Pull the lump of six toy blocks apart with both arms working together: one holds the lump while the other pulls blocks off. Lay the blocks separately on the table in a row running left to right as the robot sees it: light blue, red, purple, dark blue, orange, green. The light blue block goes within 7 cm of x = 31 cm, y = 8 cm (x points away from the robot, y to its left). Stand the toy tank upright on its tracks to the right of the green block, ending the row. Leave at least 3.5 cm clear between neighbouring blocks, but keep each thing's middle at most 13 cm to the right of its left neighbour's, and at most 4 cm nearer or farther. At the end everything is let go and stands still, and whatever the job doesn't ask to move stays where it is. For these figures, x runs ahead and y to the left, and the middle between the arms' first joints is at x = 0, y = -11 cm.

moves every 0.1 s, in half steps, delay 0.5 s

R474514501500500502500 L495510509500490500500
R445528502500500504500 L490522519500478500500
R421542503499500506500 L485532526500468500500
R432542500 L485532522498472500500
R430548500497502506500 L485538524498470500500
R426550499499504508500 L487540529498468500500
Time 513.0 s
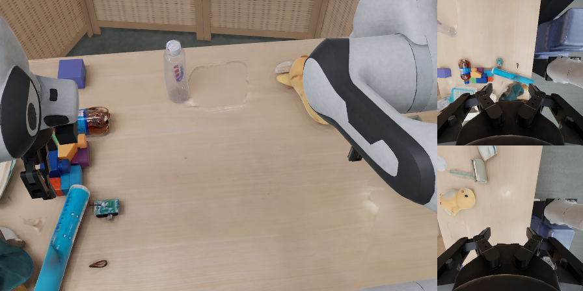C558 R553694374499600498514498401085e571609259 L430697357503600498515498401085e447609242

R417554502499504508500 L486544533498462500500
R434546500499504506500 L491536527498470500500
R432548500497502506500 L489538527498470500500
R428548499497504506500 L488538531498466500500
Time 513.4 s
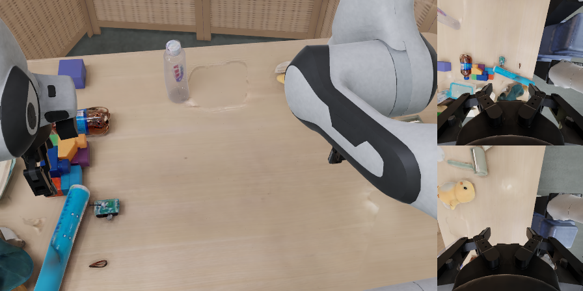C558 R544697374497600498516498401085e571608261 L429699360502600499525499403085e447608245

R415552500499504508500 L486540535498462500500
R434546498499504506500 L489532529498470500500
R432548498497502506500 L488534531498470500500
R428550499497502506500 L488534535498466500500
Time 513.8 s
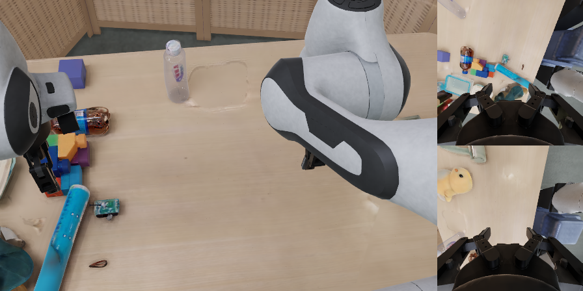C558 R533703374493600498516499401085e571606266 L427704363502600500540499408085e448605251

R417554500497504508500 L485538539498462500500
R434544500497504506500 L488532531498470500500
R429546502497504506500 L488536533498468498500
R425546505497504506500 L486536535498466498500
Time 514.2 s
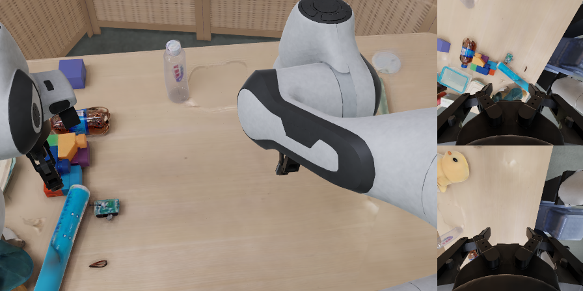C558 R523708375490599498516499401085e570604271 L425708366502600500551499414085e448604256

R413548506499504508500 L483540538498462500500
R427540505497502506500 L488534533498470500500
R423544505497502506500 L488536533498470500500
R421546507497504506500 L488536535498466500500
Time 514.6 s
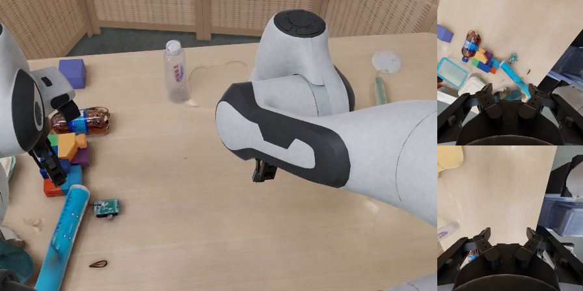C558 R514714374487599497516499401085e568603277 L423712369501600500563499422085e447603262

R410550508497504508500 L485540539498462500500
R427542505495504505500 L488534533498470498500
R423544505495502505500 L486536535498470498500
R419546506497504508500 L486538537498466500500
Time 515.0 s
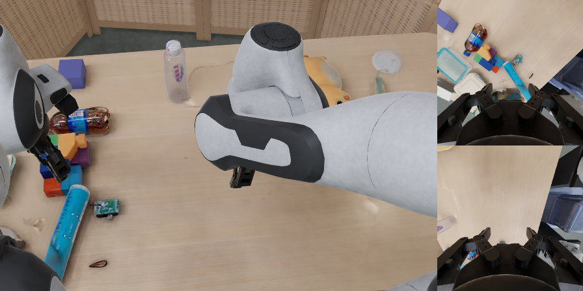C558 R503720374484599497516500401085e564601285 L421716373501600500574499433085e446601269

R409550507497504508500 L483542538498462500500
R425544503497504506500 L488534533498470500500
R423546503495502505500 L486538533498470500500
R419548506497504508500 L484538534500468500500
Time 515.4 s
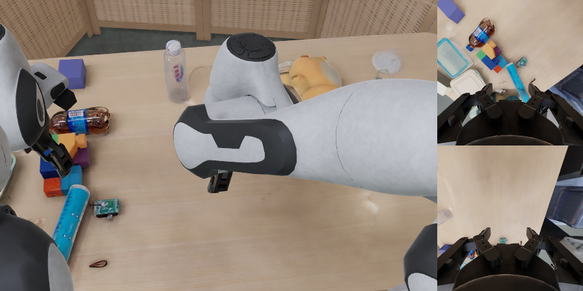C558 R492725374481598497515500401085e560601294 L419720377501600500583499444085e445601275

R409552507497504510500 L481542538500464500500
R425544505497504508500 L484536530498472500500
R421548503495504505500 L484538532498470502500
R417550504495504507500 L482540536498468502500
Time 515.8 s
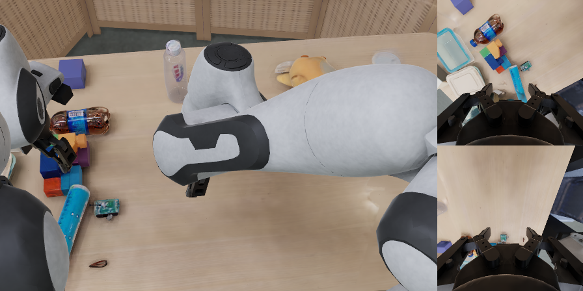C558 R482730375479598497515500401085e555602302 L418724380501600500590499457085e443601281

R407552505497504508500 L479542540498464502500
R425546505497502506500 L482536532498472502500
R421548505497502508500 L482538532498470502500
R419550506497502508500 L480540534498468502500
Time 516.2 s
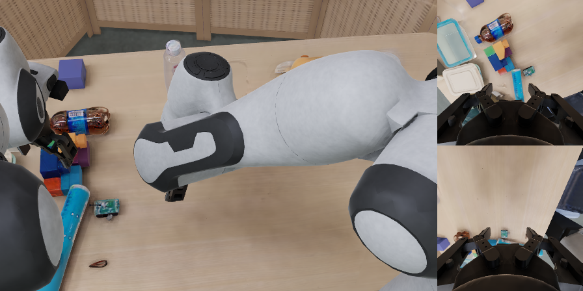C558 R472735375475597497515500401085e550604310 L416728384502600500596498471085e441602287

R412552508497504508500 L480542536500466504500
R425546505497504506500 L482536532500472504500
R431544504497504506500 L482536530500476502500
R441540505 L485532526498478502500
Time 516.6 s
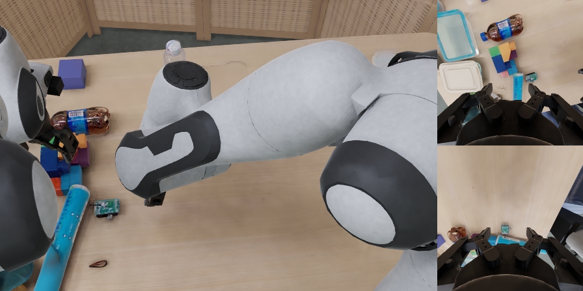C558 R461740375472596496515500401085e544608317 L414732387502600500599498485085e438603293

R447536506 L483528524498480502500
R453532507500502504500 L483526522500482502500
R459528507 L485524520500484502500
R467526506 L486522516500486502500
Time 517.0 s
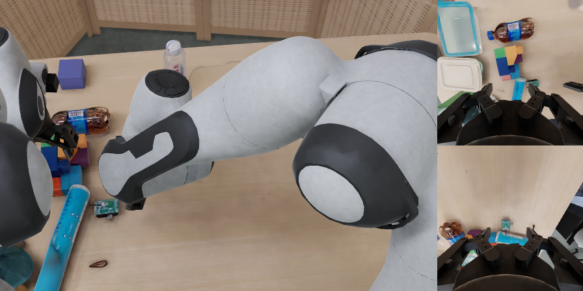C558 R451745375469595495515500401085e539612324 L412736391501600501600499499085e436604298

R469524504 L486520514500488502500
R471522505 L486518514500488502500
R473522505 L484518514500488502500
R475522505500502502500 L484518512500490504500
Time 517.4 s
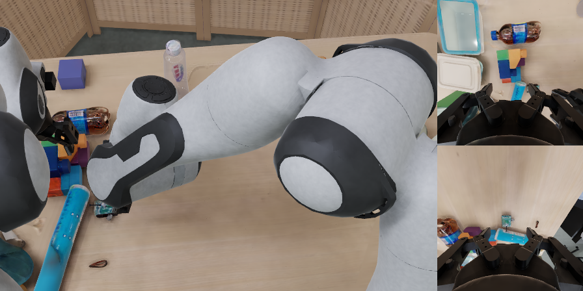C558 R445749375467594495514500401085e535615328 L412739393501600500600499507085e435605302

R481520506 L487516511500492504500
R487518507 L489514509500494502500
R491514505 L489512509
R492512503 L489512509
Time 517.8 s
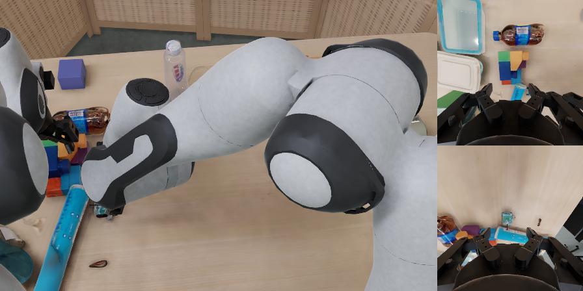C558 R442750375467594494514499401085e533617329 L411740394502600500599498511085e434606304

R494510503 L489512507
R494510501 L491510505
R496508502 L494508503
R496506500 L498504504
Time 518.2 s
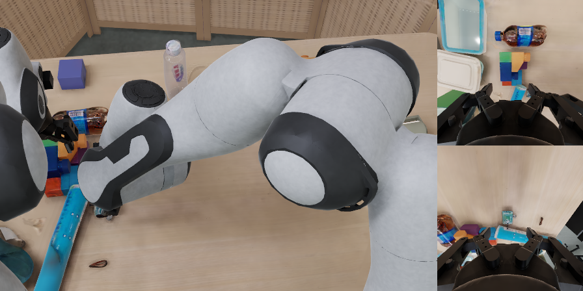C558 R440751376466594494514499401085e532618330 L411741395501600500599499513085e433606305

hold
hold
hold
hold
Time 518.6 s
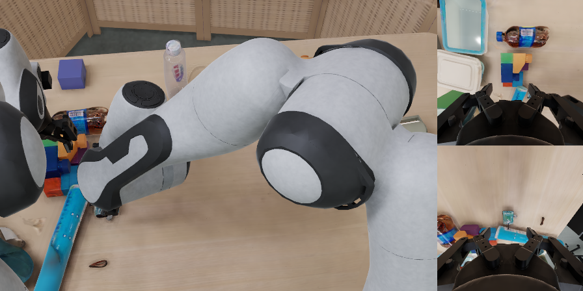C558 R440752376466594495514499401085e531619331 L410742395501600500599499515085e433607306

hold
hold
hold
hold
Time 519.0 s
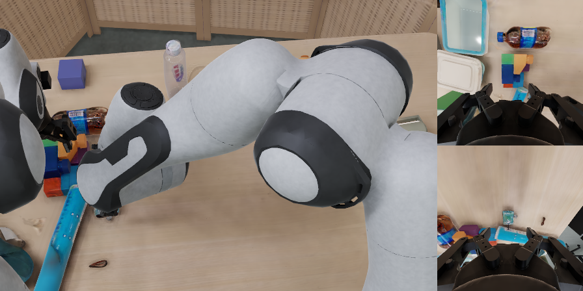C558 R439753376466594495513499401085e531620332 L409742396501600500599499515085e432607307

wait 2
R496516502502502500470 L504520496500502500487
R492534503502504500470 L505540495500502500487
R486552500500504500473 L505560495500502500490
R482564498500502498481 L505574495
R480566502500500498490 L502574496
R477564505 L502570498
R479554510 L500558500
R483544510 L498548500
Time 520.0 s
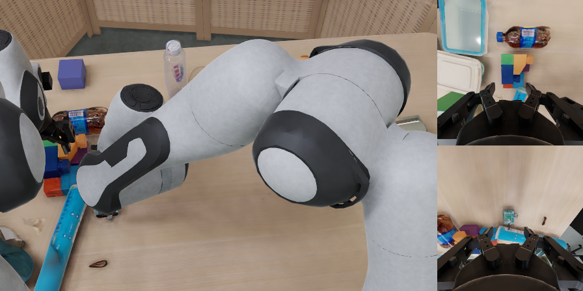C558 R438755376465594496512500401065e529621333 L409745396500600501599500514072e432608308

R487534511 L496538502
R489528511 L494530501
R493518511 L494520503
R495512509 L494514503
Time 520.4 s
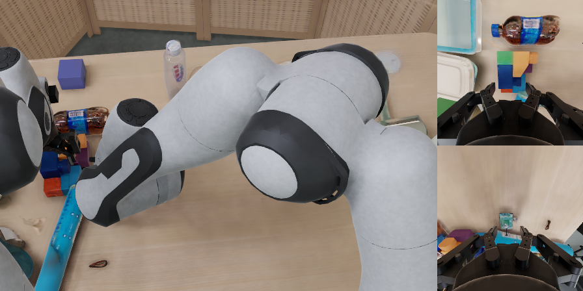C558 R436763375466594495513500401055e526625336 L410754395501600500599499514072e429611314

R497510510 L494508503
R497508508 L493506505
R499508508 L494506503
R499508506 L494506503
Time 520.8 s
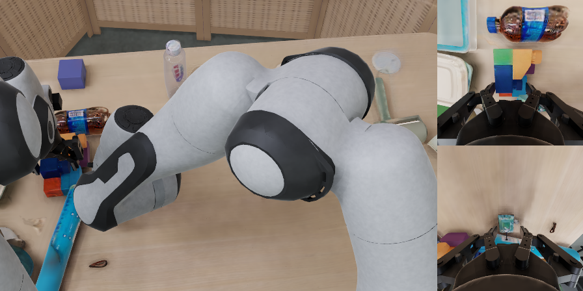C558 R435767375466594495512499401055e523628338 L411759395501600500599499514072e428613317

R500506504500502500460 L496506504500498502460
R500504502500502500460 L498506504498500502460
R500500502500500500460 L502504504498500500460
R500498500500500500460 L502502502500500500460
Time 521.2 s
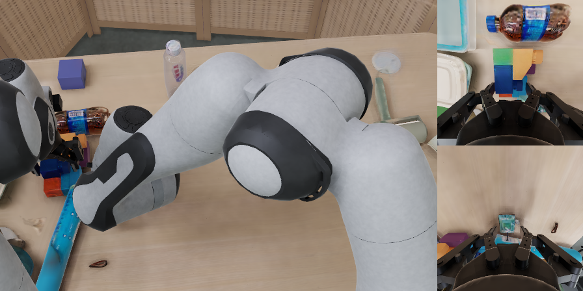C558 R434767375466594496512500401055e523629338 L410759395501600500599499514072e428613317

R504494498500500500465 L502502500498500500460
R504496498500500500469 L500502498498500500460
R504496498500500500469 L500502498498500500460
R504496498500500500469
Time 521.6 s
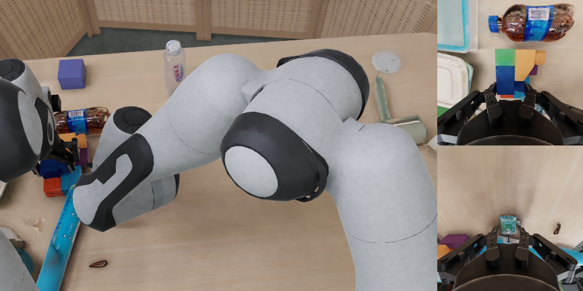C558 R434768376466594496512500401035e522630338 L410759395500600500599500514055e428613318

R504496498
R504496498
R504496498
R504496498
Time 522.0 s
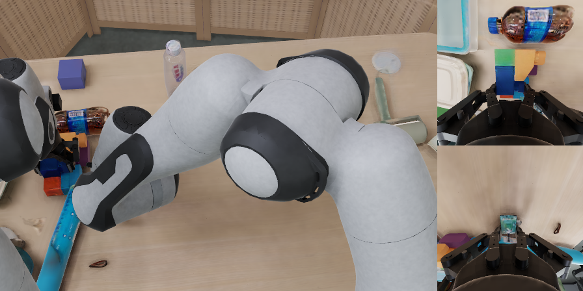C558 R434768376466594496512500401031e522630338 L410760396500600500599500514055e428613318

R504484498 L500490500
R504472498 L498478502
R504438498 L498444502
R506408497 L498412502
R509378493 L500376502
R516360488 L502348498
R520392484 L507374495
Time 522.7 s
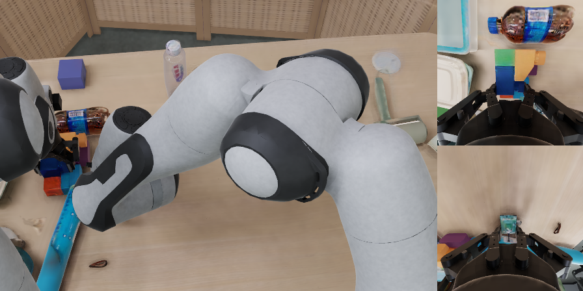C558 R434768376466594496512500401031e522629338 L410759396500600500599500514055e428613318

R524430483496498496490 L511412491506500497490
R526470483497498494490 L514452488504502496490
R526496485495500493490 L514480486
R522506486496500496490 L514490484
